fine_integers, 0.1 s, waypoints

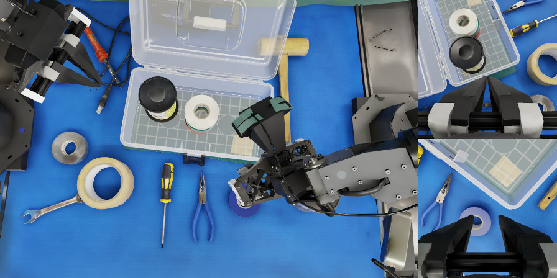R -89 -114 123, 15 18 -97, 51 -86 -8, 33. L 52 178 196, -25 -61 -75, -90 44 -6, 0. Camera -136 3 669, 19 -5 -98, 1 -100 5
-8929,-11442,12316,-28864,-7768,-2945,3312,5243,17832,19558,13060,-21370,5574,0

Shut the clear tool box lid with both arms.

-3818,-12925,14582,-27444,-9051,-3978,2774,9376,17573,18675,13266,-19523,6374,0
